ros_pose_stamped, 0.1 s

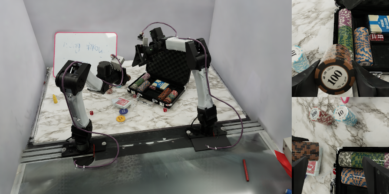R 436 -16 175, 32 80 -51, 68 -57 -46, 76. L 368 66 138, 73 -66 -17, -67 -75 1, 40. Camera -797 143 928, 77 -13 -63, -17 -99 0
right_pose: {position: {x: 0.4363, y: -0.0160, z: 0.1753}, orientation: {x: -0.828, y: -0.263, z: -0.316, w: 0.381}}
right_gripper: {position: 0.0758}
left_pose: {position: {x: 0.3675, y: 0.0661, z: 0.1382}, orientation: {x: 0.716, y: -0.269, z: 0.601, w: 0.233}}
left_gripper: {position: 0.0397}

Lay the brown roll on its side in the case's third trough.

right_pose: {position: {x: 0.4107, y: 0.0032, z: 0.1882}, orientation: {x: -0.839, y: -0.213, z: -0.229, w: 0.445}}
right_gripper: {position: 0.0752}
left_gripper: {position: 0.0000}
